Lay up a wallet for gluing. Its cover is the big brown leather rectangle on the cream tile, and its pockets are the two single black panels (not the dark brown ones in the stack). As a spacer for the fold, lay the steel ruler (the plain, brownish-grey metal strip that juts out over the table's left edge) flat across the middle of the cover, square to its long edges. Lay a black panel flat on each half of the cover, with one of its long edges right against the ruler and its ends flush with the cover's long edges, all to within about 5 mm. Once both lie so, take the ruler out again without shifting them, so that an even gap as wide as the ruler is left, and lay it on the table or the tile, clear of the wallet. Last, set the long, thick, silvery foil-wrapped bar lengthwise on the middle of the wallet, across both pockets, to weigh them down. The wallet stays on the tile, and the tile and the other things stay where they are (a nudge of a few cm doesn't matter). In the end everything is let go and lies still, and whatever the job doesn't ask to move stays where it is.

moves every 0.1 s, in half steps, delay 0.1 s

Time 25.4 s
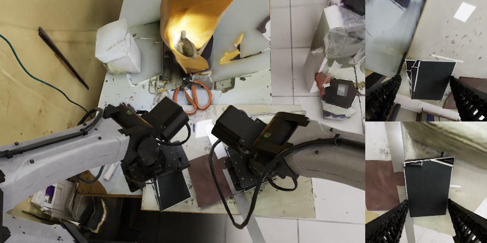C563 R516666298489597520595505531077 L464674301497600500590503544092

R501518502500496494500 L506512506
R502518501500496494500 L506512506
R502518499498496494500 L506512506
R502516499498496494500 L506512506
R501514498499496496500 L506512506
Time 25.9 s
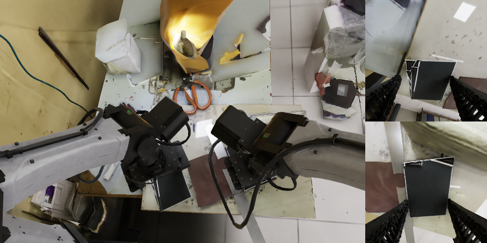C563 R516667299489597521595504532077 L464674301497600500590503544092

R499506498 L506512506
L506512506
L506512506
L506512506
L503502503
R498502499 L501492502
L506488505
L514484510
L514486510
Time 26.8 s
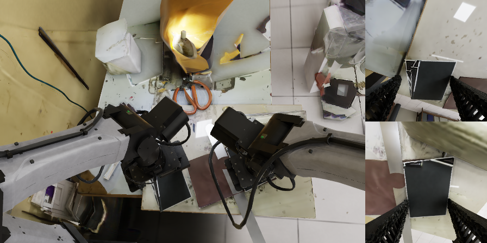C563 R516668299490597520594503533077 L464674301497600500590503544092

R497500497 L512488511
R497500497 L512494511
R497500497 L512498511
R497500497 L511504509
L511508509
L511512509
L509514508
L509514508
L509514508
L509514508
L509514508
L509514508
L509514508
L509514508
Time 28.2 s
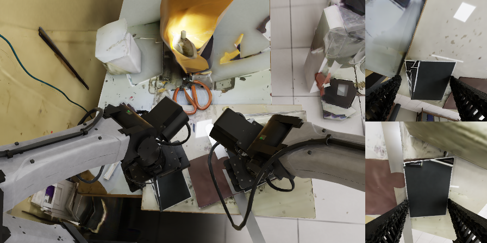C563 R516668299490597520594503533077 L464674301497600500590503544092

L509514508
R500500500500500500514 L506496505
R500500500500500500511 L502476501
R500500500500500500507 L506464505
L511452509
R500498500 L514452510
